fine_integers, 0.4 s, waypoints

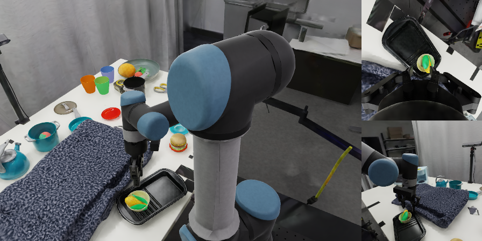R 395 -5 115, -13 23 -96, -46 85 26, 50. Camera -49 472 892, 38 -67 -64, -87 -50 0
39521,-477,11478,7470,-29575,-3969,5001

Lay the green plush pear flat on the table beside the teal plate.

43009,-11981,14622,6961,-30077,-4004,5039
